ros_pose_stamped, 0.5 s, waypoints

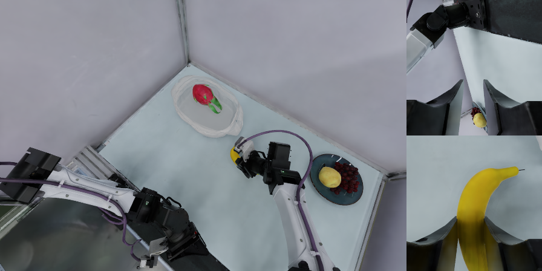R 387 -16 77, 7 71 -71, 100 -6 4, 32. L 58 -63 131, -30 -81 -50, 17 47 -87, 28. Camera 149 1 751, 33 25 -91, 60 -80 0
right_pose: {position: {x: 0.3871, y: -0.0161, z: 0.0765}, orientation: {x: -0.669, y: -0.637, z: -0.292, w: 0.249}}
right_gripper: {position: 0.0323}
left_pose: {position: {x: 0.0584, y: -0.0626, z: 0.1307}, orientation: {x: -0.153, y: -0.851, z: 0.494, w: 0.089}}
left_gripper: {position: 0.0276}

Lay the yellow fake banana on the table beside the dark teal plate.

right_pose: {position: {x: 0.5433, y: -0.1342, z: 0.0638}, orientation: {x: -0.800, y: -0.467, z: -0.325, w: 0.189}}
right_gripper: {position: 0.0000}
left_pose: {position: {x: 0.0585, y: -0.0625, z: 0.1305}, orientation: {x: -0.153, y: -0.851, z: 0.494, w: 0.089}}
left_gripper: {position: 0.0284}
